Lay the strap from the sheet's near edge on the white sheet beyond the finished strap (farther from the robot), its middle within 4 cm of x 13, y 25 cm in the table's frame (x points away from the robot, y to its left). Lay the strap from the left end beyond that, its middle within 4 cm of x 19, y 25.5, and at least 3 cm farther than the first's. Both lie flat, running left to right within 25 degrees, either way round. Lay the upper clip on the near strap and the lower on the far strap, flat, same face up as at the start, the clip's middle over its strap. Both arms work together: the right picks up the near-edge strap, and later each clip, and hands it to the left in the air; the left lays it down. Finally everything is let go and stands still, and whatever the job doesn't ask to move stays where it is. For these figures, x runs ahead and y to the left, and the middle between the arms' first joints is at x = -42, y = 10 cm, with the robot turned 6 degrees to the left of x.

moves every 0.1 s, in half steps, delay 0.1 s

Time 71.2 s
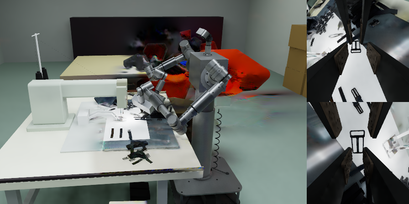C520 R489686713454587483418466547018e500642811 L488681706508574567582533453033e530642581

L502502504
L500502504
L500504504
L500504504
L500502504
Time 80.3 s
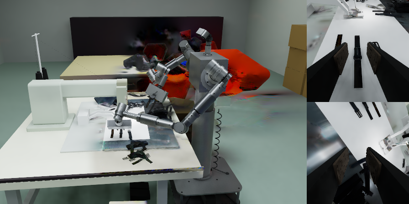C520 R494677715454587483418466547030e507649807 L448695673494559581600500507034e539652585

hold
hold
hold
R495502506e502502504
R479508524505502494500e508508517
R456516552507506487500e518516536
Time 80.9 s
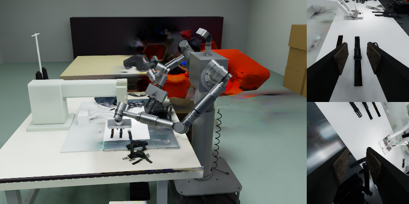C520 R492677716455588484418467546030e509650810 L448694673494559581600501507034e539652585

R437524580508510483500e530524557
R426536611508512479500e543528575
R423544641509512475500e551528586
R426550669509512471500e561524593
R434554694509512471500e568518598
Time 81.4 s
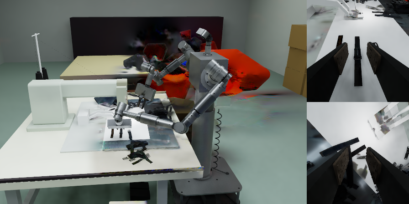C520 R473686748473596495416480551030e519655828 L448694673494559581600500507034e539652585

R448554712507512473500e574510600
R465548722504510476500e578502601
R481540723504508478500e577494594
R498530713502508482500e572488584
R508520692501508486500e567484573
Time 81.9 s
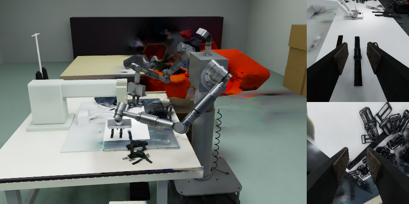C520 R465697804494600500417495555030e537656850 L448694673494559581600500507034e539652584

R514512660501506490500e554482558
R514504618501504492500e538484542
R511500569e522490524
R505500525e509496509
R502500504
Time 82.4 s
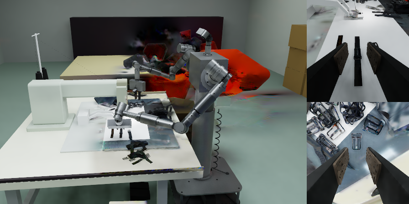C520 R468698830500600501419499558030e547653861 L448694673494559581600500507034e539652584

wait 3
R502506500
R502512500
R502514500
R502512500
R500510500
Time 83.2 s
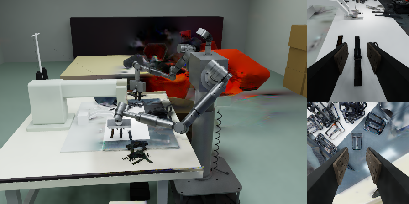C520 R468701830500600501418499558030e548654861 L448694673494559581600500507034e539652584

R500510500
R502510500
R502508500500498500500
R500508500
R500508500
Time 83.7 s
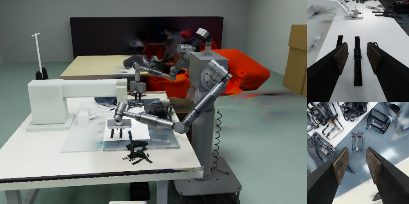C520 R468703830500600501418499557030e549654861 L448694673494559581600500507034e539652584

R500504500
R500504500
R500508500
R500508500
R502508500
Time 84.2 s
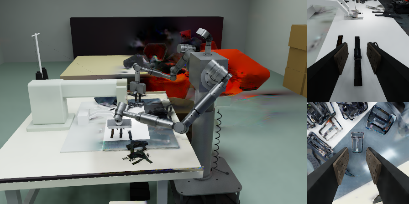C520 R468704830500600501418499557030e549654861 L448694673494559581600500507034e539652584

R500508500
R500508500
R500506500
hold
hold
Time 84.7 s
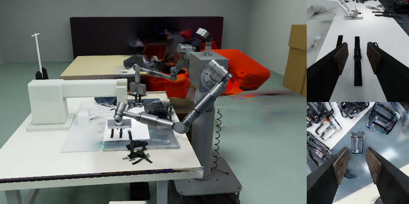C520 R468705830499600501418499557030e550654861 L448694673494559581600500507034e539652584

hold
hold
R500500500500500500485
R500500500500500500485
R500500500500500500493
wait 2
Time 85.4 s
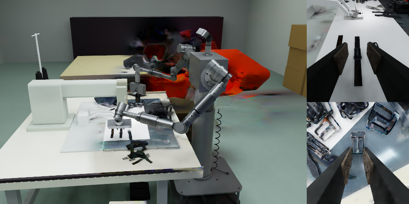C520 R468705830499600501418499557018e550654861 L448694673494559581600500507034e539652584

hold
R500496500500500500507
R500492500
R500482500
R500472500
R500470500
R498470500
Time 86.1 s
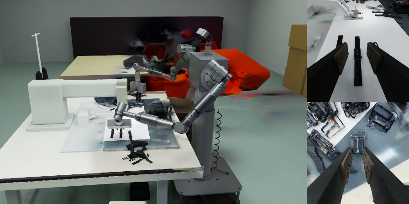C520 R469702830500600501418500557018e549654861 L448694673494559581600500507034e539652584

R498470500
R500476500
R500488500
hold
hold
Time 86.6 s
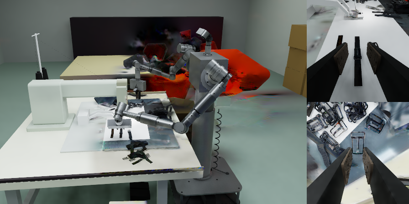C520 R469697830500600501418500557018e547653862 L448694673494559581600500507034e539653586

hold
L514498516498506502500e501504508
L549490549493522509500e507514527
L591480588490538519500e515526550
L621468609487548527500e525536569
L630456604485550533500e532538580
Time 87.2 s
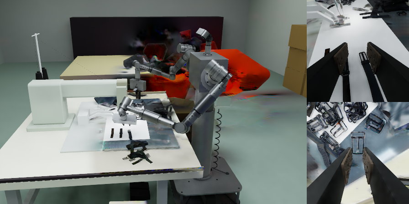C520 R469697830500600501418500557018e547653862 L465690688505565576598513483034e542657593

L619444589484546535500e534534584
L598440566489536533500e534528578
L572446546493524527500e530520563
L542466524494514517500e520512538
L517486510497506506500e506504517
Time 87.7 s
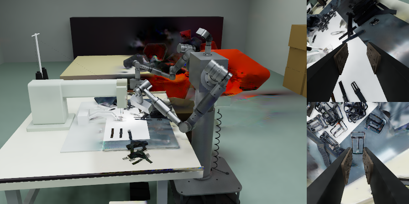C520 R469697830500600501418500557018e547653862 L487677703508574567582533453034e549663609

L504496502
hold
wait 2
R497502490e494502497
R492502461500500502500e485504488
R484502422499498506500e470508475
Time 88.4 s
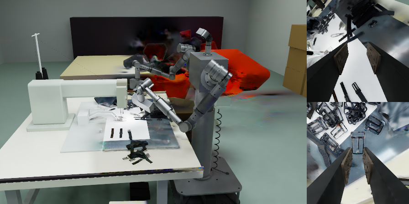C520 R468697824499600501418499557018e543654858 L488677703508574567582533453034e550663611

R480500381499498508500e458512461
R479496349499496512500e445512448
R484490325496494516500e438510439
R494484306496494518500e431504432
R507478298496492520500e423498424
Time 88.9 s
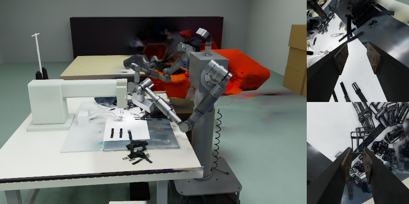C520 R464696787488599499418491556018e531655847 L488677703508574567582533453034e550663611

R521472295496490522500e422492420
R537470303494490523500e422484416
R549468316494490523500e428478416
R557472335494490523500e432472417
R563476356492488523500e440468423
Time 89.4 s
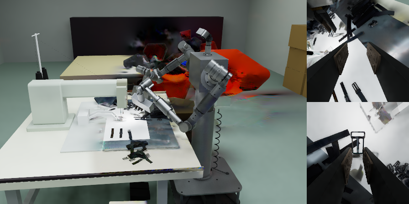C520 R474689737469595492418477552018e513651827 L488677703508574567582533453034e550663611

R563480380492488521500e447466430
R558486405494490519500e456466437
R550490429494492516500e465470446
R535494451497494512500e476478461
R519498472497496508500e486486476
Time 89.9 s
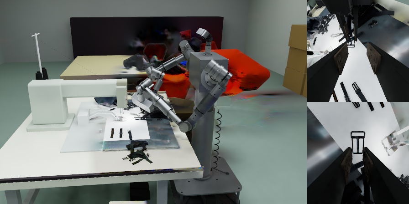C520 R488686715455588484418467547018e502645813 L488677703508574567582533453034e550663611

R509500489e495494493
hold
hold
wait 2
L499506506
L499510510
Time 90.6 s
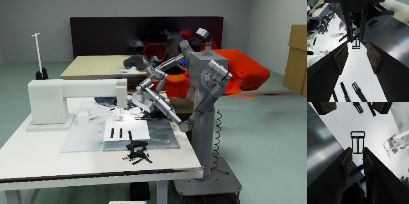C520 R489686713454587483418466547018e501643811 L488677703508574566582533453034e550663611

L501510510
L501508508
L499508508
L499506508
L501506508
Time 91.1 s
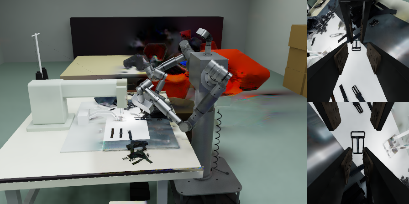C520 R489686713454587483418466547018e501643811 L488679705508574566582533453034e550664612

L501506506
L499506506
L500506504
L500504504
L500504504
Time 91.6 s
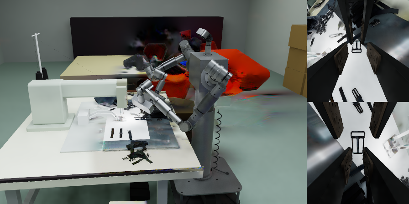C520 R489686713454587483418466547018e501643811 L488681707508574566582533453034e550664613

L500504504
L500502504
L500502504e497498490
L500504504e497498490
L500504502
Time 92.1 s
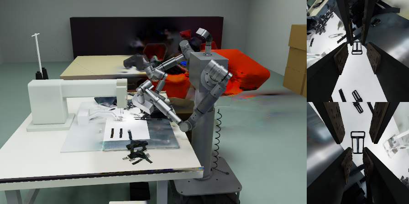C520 R489686713454587483418466547018e501643811 L487682708508574566582533453034e550664612

L500504504
L500504504
L500504504
L500504504
hold
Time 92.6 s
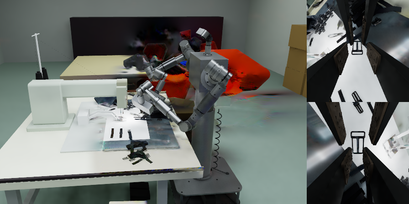C520 R489686713454587483418466547018e501643811 L487683708508574566582533453034e550664612

hold
hold
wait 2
L502500500500500500479
L500500500500500500479
L500500500500500500492
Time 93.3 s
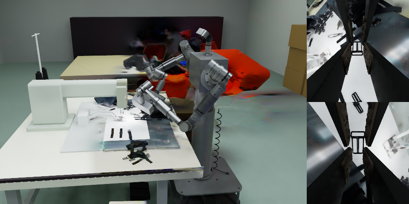C520 R489686713454587483418466547018e501643811 L487683709508574566582533453019e550664612

L500500500500500500494
L500500500500500500494
L500500500500500500494
L500500500500500500504
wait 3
R500500500500500500514
R500500500500500500512
hold
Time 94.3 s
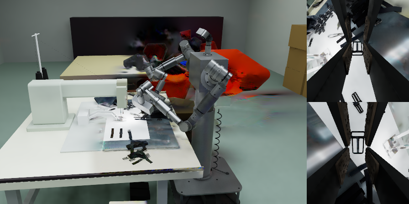C520 R489686713454587483418466547030e501643811 L487683709508574566582533453019e550664612

hold
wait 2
R504488502
R510478505
R514476505e523524490
R514476505e531532487
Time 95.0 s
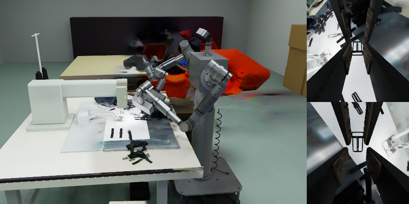C520 R490682714453587483419466547030e502644810 L487683709508574566582533453019e550664612

R516478506
R514476503
R514474503e518516486
R508484501e526524487
R504498500
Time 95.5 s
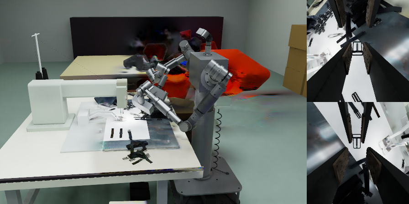C520 R494676714454587482418466547030e506648807 L487683709508574566582533453019e550664612

hold
hold
hold
L489504493500496500500e498500498
L454512475500490496500e490496497
L413522451499480492500e474488497
